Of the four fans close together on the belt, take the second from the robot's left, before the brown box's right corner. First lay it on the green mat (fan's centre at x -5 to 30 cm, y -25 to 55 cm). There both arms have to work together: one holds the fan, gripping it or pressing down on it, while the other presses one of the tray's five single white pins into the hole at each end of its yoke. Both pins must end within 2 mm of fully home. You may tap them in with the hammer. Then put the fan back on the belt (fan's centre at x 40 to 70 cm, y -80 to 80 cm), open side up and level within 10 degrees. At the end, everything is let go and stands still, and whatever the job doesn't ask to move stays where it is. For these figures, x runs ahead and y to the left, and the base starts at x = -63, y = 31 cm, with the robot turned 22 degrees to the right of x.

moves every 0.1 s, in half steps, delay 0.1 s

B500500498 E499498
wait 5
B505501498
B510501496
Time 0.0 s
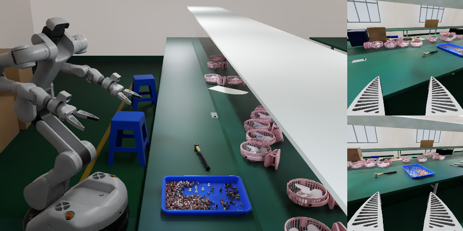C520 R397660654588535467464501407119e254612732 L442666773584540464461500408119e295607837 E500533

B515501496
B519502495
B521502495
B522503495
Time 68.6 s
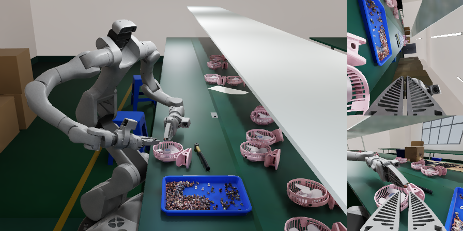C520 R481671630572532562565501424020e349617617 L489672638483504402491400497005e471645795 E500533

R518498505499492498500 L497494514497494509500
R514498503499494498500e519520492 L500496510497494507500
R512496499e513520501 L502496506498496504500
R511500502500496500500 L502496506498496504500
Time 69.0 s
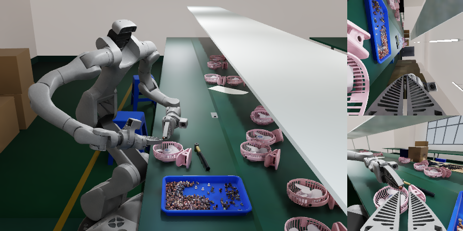C520 R483671631569532565568500427020e353618614 L488671640486502401496400498005e467644797 E500533

R507502507 L503494508498496504500
R511500502498496501500 L503494508496496505500
R511502505500494500500 L502494506496496505500
R510500500e513516498 L503500505
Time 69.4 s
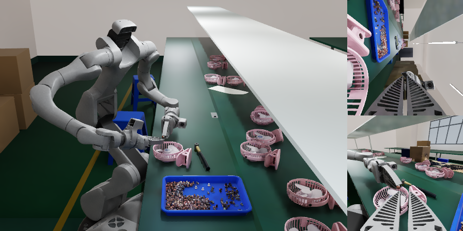C520 R485672632567532567571500429020e355619613 L488670641487500401499400500005e466643798 E500533

R507494495e505514504 L504500502
L506498501
L507498500
L507498500
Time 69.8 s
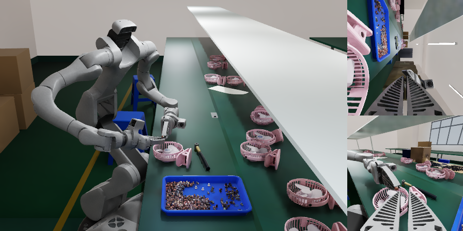C520 R486671632566531568571500430020e356621613 L488670642488500401500400500005e465643798 E500533

L504498499
hold
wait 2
R499500516
R495500525
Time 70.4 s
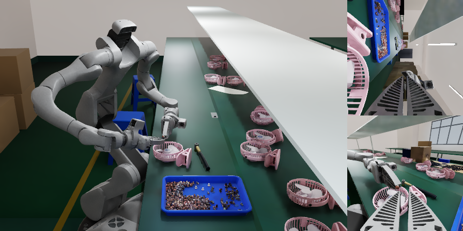C520 R486671633566532568572499430020e356621613 L488670642488500401500400500005e465643798 E500533

R494504526
R495504521
R500504517
R502504513
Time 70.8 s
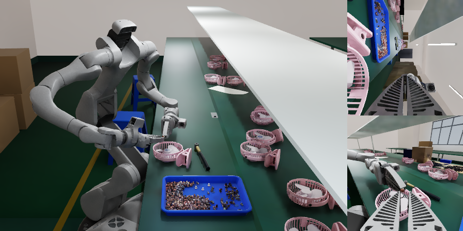C520 R485671637566532568572499430020e354620614 L488670642488500401500400500005e465643798 E500533

R504504512
R504504512
R504504512e498510511
R504504512e498512511
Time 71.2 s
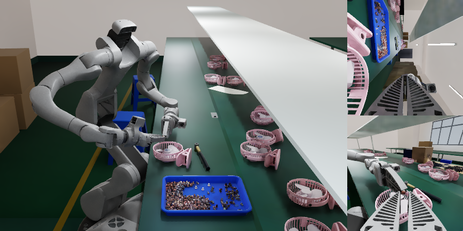C520 R486671639566532568572499430020e354621615 L488670642488500401500400500005e465643798 E500533

R504500509
R500502507
hold
hold
